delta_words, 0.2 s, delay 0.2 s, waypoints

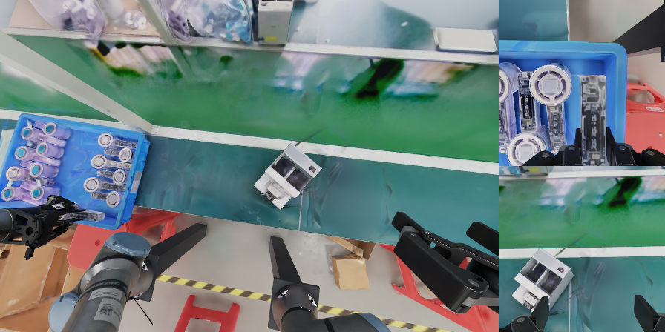R 222 237 -41, 6 88 47, 99 0 -14, 87. L -604 531 -83, 1 100 0, -15 0 -99, 26. Camera 654, -6 99 14, 100 7 0

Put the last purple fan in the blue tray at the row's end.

R open 1 L left 2 down 8 near 2 ccw 1 close 26
